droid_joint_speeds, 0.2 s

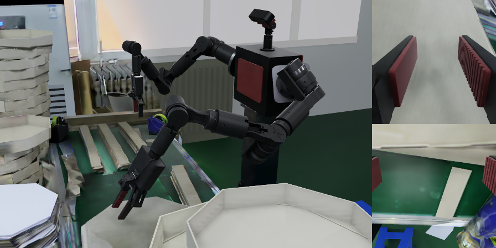R joints -69 61 125 -111 45 142 15, 444 -427 188, 0 2 -100, 2 -100 -2, 86. L joints 32 47 -76 -51 -61 77 -26, 744 546 225, 46 -22 -86, 18 -93 33, 40. Camera 938 1678 920, -32 -88 -34, -94 34 0

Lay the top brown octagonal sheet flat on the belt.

[0.00, 0.00, 0.00, 0.00, 0.00, 0.00, 0.00, 0.00, -0.19, -0.12, 0.28, 0.72, 0.06, -0.67, -0.80, 0.51]
